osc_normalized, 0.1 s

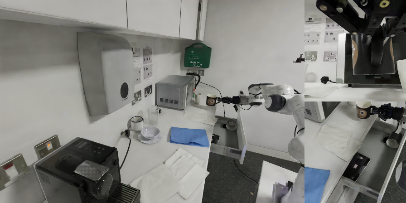R 584 -598 110, 92 38 -9, 38 -92 2, 18. Camera 226 789 591, 60 -71 -36, -76 -64 -1

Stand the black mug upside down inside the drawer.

[0.001, 0.000, -0.005, 0.003, -0.004, -0.001, 1.00]
